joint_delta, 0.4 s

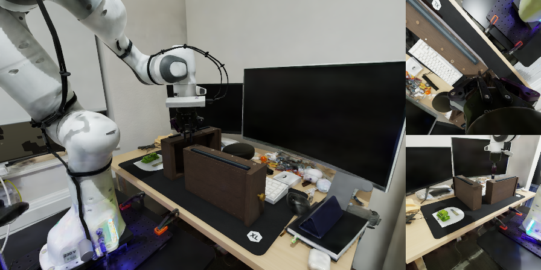R joints 5 -28 -7 -155 -5 128 -40, 373 -13 233, 0 0 -100, -66 75 0, 20. Camera -164 -589 488, 70 65 -29, 67 -74 -3

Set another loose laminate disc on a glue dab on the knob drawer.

R468536447532479506432501
